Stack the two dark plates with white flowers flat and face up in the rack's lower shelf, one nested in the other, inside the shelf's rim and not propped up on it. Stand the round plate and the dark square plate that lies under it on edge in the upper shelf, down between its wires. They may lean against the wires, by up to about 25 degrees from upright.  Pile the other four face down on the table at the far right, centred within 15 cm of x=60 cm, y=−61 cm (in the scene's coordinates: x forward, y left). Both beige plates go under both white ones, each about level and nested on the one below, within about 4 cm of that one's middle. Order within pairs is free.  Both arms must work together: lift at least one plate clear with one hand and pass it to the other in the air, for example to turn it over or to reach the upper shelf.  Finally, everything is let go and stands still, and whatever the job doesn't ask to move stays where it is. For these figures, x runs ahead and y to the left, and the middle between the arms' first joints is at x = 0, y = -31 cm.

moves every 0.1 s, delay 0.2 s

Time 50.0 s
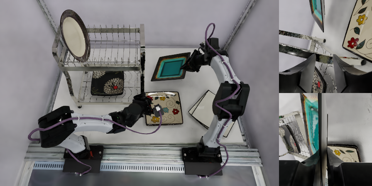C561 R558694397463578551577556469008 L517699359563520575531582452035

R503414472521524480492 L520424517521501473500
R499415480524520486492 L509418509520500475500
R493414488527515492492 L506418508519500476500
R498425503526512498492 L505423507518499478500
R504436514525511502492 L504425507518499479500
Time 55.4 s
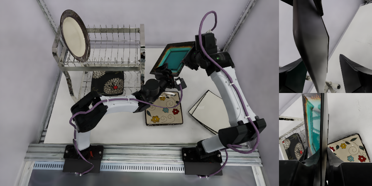C561 R553663384493567574581547466008 L539675383565494575549579463060

hold
hold
hold
L499499500500500500460
L499499500500500500460
L499499500500500500460
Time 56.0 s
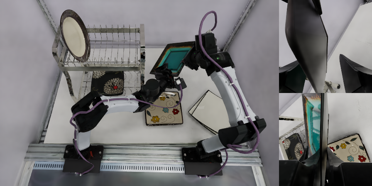C561 R553663384493567574581547466008 L539675383565494575549579463036

L499499500500500500478
L500499500500500500484
L500500500500500500488
L500500500500500500488
L500499500500500500488
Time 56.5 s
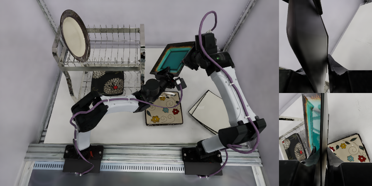C561 R553663384493567574581547466008 L539675383565494575549579463014

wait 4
R500500500500500500538
R500500500500500500538
R501501499500500500533
R502512493495500498500 L500484498504501496490
R502516493493499498500 L502473496507502493490
R502518493493499497500 L502470496508502492490
R501518493493499497500 L502470496508502492490
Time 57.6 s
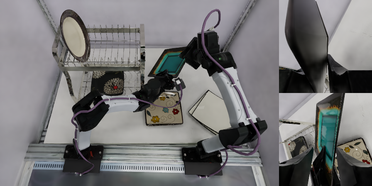C561 R553659386492562578580551468046 L538683385564504577545579458013

R505512483490499497500 L502471496507502493490
R510505472488498496500 L502471496507502492490
R511489467489497497500 L501473497506501492490
R511473466493496499500 L498475499505499492490
R508466468497491506500 L496469501501497490490
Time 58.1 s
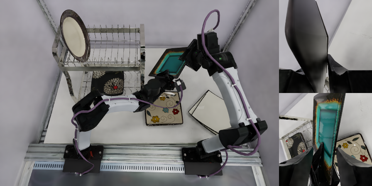C561 R553659382490567574581549467046 L540681383567502574543580459013

R504470468498486512500 L496465501498495489490
R511496470496481520500 L498450499495494485490
R517514471496477526500 L501435497493493482490
R524539475495478528500 L500418495493493479490
R523550481496478528500 L497409492493493477490
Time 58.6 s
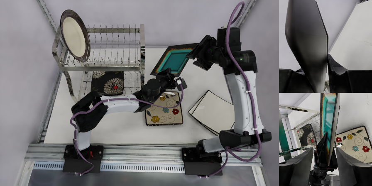C561 R560649372473563572573563473046 L541673382565496576551576460013

R519554487498479528500 L491409491492493477490
R520553489501481528500 L487414491491493479490
R519551490502484528500 L484423491490494481490
R519553490502487528500 L483430491489494483490
R516550491500491525500 L481436490488495485490
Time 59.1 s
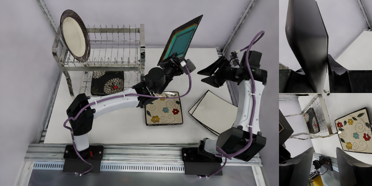C561 R574672366444556561551582472046 L541637378557480580574556462013

R514547491498495522500 L479438489488496487490
R506527494500496515500 L472442489489497488490
R500511496502496509500 L467445490489497490490
R496499497503497506500 L457454494488497491490
R496497497502497505500 L451460497488497492490
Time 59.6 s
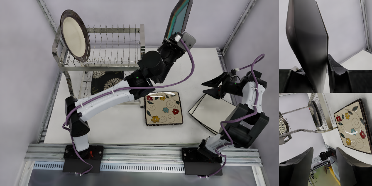C561 R581690364431545557533589469046 L531605374546471584587532464013

R496498497501498505500 L441476504486497494490
R495498497500498505500 L434490511484495495490
R496499497499499505500 L430512519480494496490
R496500497498499504500 L433529521477494496490
R498501497498500503500 L442545521476495497490
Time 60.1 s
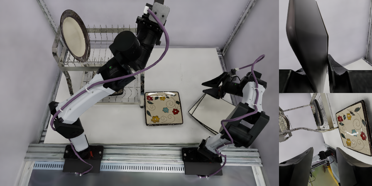C561 R580689364429541557531591473046 L505589375534473590594514469013

R498501497 L452558521475496499490
R499501498 L467562521476498502490
L477561522478498503490
L495552518482501504490
L506544513486503504490
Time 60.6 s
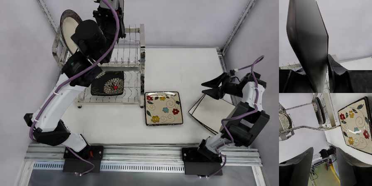C561 R580689363428540556529591472046 L480594380521484596598502479013

L512534509489504504490
L512526507491504503490
L508522506492502502490
L506521506492501502490
L505520506493501502490
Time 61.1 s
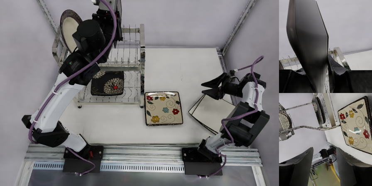C561 R580689363428540556529591472046 L481600382523491597597503477013

L504516506494500503490
L503512506496500502490
L503507505
L503503504
L501498502
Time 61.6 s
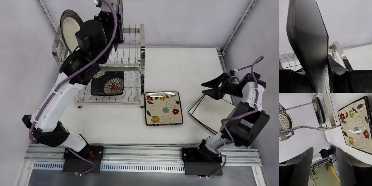C561 R580689363428540556529591472046 L482606383525498597597503476013

L499494500
L497492498503499499490
L497492498503499499490
L497492498503499498490
L497492498502499498490
L498492498
L498493498
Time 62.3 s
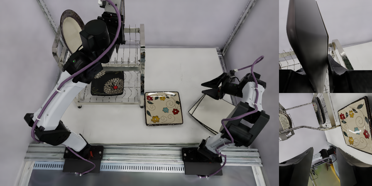C561 R580689363428540556529591472046 L483607384525499597597504475013

L498494498
L499496499
L499497499
L499498499
L499498499
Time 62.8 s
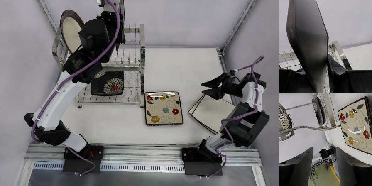C561 R580689363428540556529591472046 L483606384524498597597503476013

hold
hold
hold
hold
hold
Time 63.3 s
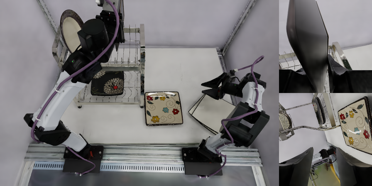C561 R580689363428540556529591472046 L482605383524497597597502476013

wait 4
L497511504499498501490
L495520508497495501490
L495531508497495501490
L496539507496495501490
L496542505497496500490
L496538503498497499490
L496533502499497498490
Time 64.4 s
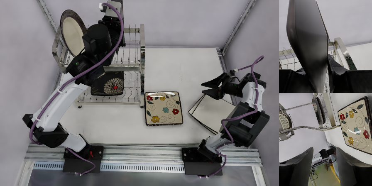C561 R580689363428541556529591472046 L482615385521501598598505479013

L496530501500497497490
L496529501500497496490
L497532500500497496490
L497523500500497496490
L498514500500498497490
